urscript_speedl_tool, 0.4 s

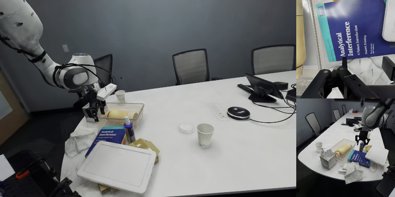R -319 429 667, -3 100 5, -27 4 -96, 61. Camera 628, -5 46 89, 99 11 0

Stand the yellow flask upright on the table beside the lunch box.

speedl(in_tool([-0.060, -0.101, 0.006, -0.02, 0.00, 0.00]), a=5)
rq_move(75)
